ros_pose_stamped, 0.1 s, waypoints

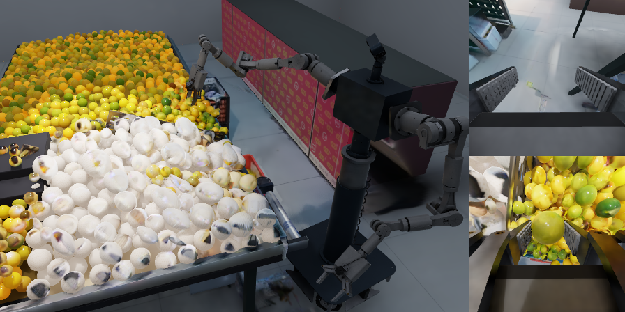R 584 -699 240, 24 -19 -95, 11 -97 22, 46. L 536 437 -95, 76 0 -66, 1 -100 2, 81. Base. Head -37 34. Camera 1273 1059 1150, -40 -73 -56, -88 48 0
right_pose: {position: {x: 0.5844, y: -0.6986, z: 0.2400}, orientation: {x: 0.985, y: 0.070, z: 0.116, w: 0.102}}
right_gripper: {position: 0.0459}
left_pose: {position: {x: 0.5362, y: 0.4373, z: -0.0954}, orientation: {x: 0.910, y: 0.011, z: 0.415, w: 0.007}}
left_gripper: {position: 0.0806}
base: {forward: 0.0000, left: 0.0000, turn_left: 0.000}
head: {pan: -0.650, tilt: 0.600}

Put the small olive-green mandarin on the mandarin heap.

right_pose: {position: {x: 0.5814, y: -0.7485, z: 0.2261}, orientation: {x: 0.976, y: 0.128, z: 0.127, w: 0.121}}
right_gripper: {position: 0.0433}
left_pose: {position: {x: 0.5361, y: 0.4373, z: -0.0961}, orientation: {x: 0.910, y: 0.010, z: 0.414, w: 0.006}}
base: {forward: 0.0000, left: 0.0000, turn_left: -0.001}
head: {pan: -0.645, tilt: 0.600}
